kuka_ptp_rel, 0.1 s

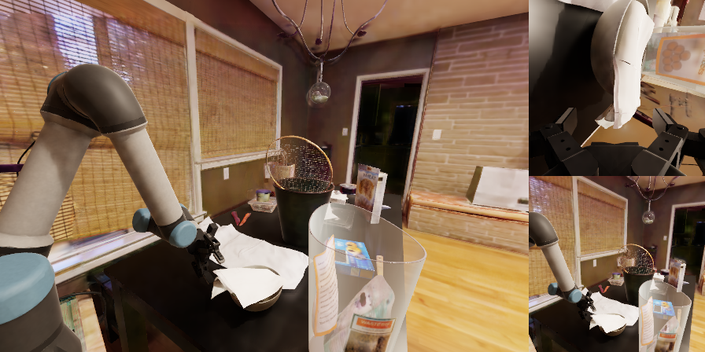R joints -171 -63 134 -143 -155 10, 393 -27 84, 1 -91 -41, 18 -40 90, 85. Camera 88 -529 510, 70 69 -21, 70 -71 1

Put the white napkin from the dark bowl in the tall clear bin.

PTP_REL {A1 -0.63, A2 0.34, A3 0.43, A4 -2.06, A5 -0.15, A6 -1.44}
